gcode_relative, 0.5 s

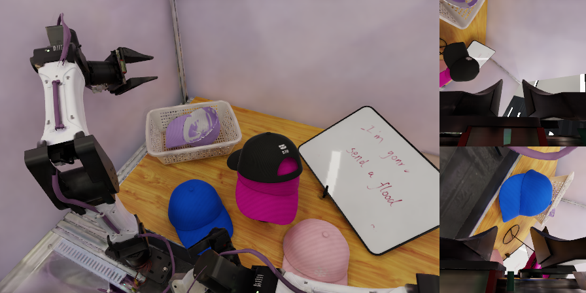R 93 97 95, 39 62 -68, 41 55 73, 80. L 331 401 416, 85 -40 -34, 50 44 74, 44. Camera -121 -4 732, 62 28 -73, 41 -91 -1

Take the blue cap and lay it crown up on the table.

T1 G91 G1 X-0.2 Y0.0 Z1.3 A-0.3 B0.0 C-0.2 S80.3
T2 G91 G1 X0.0 Y0.0 Z0.0 A0.0 B0.0 C0.0 S44.7
